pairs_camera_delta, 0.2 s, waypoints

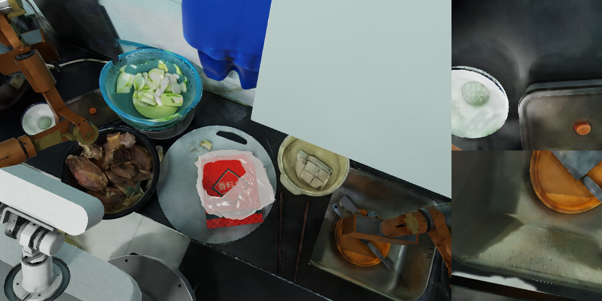R 383 236 975, -2 31 95, 99 16 -3, 84. L -550 -235 1041, 0 29 96, 93 -34 10, 84. Camera 1074, 0 -30 -95

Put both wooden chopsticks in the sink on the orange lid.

R: position x=-63 y=-11 z=+6 rotation rx=-1.4 ry=-1.7 rz=+0.1 | L: position x=+0 y=+0 z=+0 rotation rx=-0.1 ry=+0.0 rz=+0.0
